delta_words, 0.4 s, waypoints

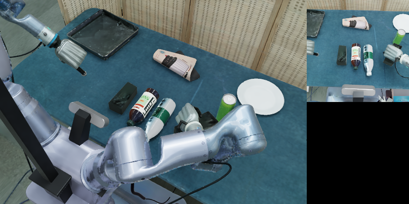R 163 962 610, 22 97 -2, -48 13 87, 59, tips -35 90 120, -48 139 134, -49 80 93, -60 80 76, -71 82 58. L -321 889 853, -22 97 13, 84 26 -47, 87, tips 21 70 139, 34 146 151, 41 67 105, 50 71 82, 65 73 70. Camera 1060, 0 80 60, 100 0 0

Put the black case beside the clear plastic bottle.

R left 26 down 21 away 47 ccw 28 tipright 2 close 22t500500500i500500500 L right 0 open 7t500500500i500500500
